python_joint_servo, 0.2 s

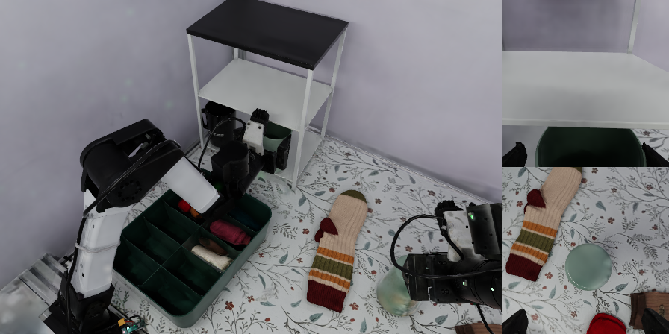R joints 40 105 97 -50 2 5, 356 -98 193, 43 31 -85, 58 -82 -1, 94. L joints -14 119 51 69 -21 0, 525 327 154, 99 11 3, 11 -99 1, 91. Camera -49 -8 755, 56 38 -73, 56 -83 0
right.servo_j([0.707, 1.838, 1.695, -0.873, 0.034, 0.086])
right.gripper.move(0.094)
left.servo_j([-0.248, 2.079, 0.898, 1.199, -0.367, 0.001])
left.gripper.move(0.091)

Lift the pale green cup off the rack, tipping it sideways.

right.servo_j([0.708, 1.822, 1.697, -0.878, 0.038, 0.088])
right.gripper.move(0.095)
left.servo_j([-0.238, 2.108, 0.946, 1.134, -0.340, 0.001])
left.gripper.move(0.090)
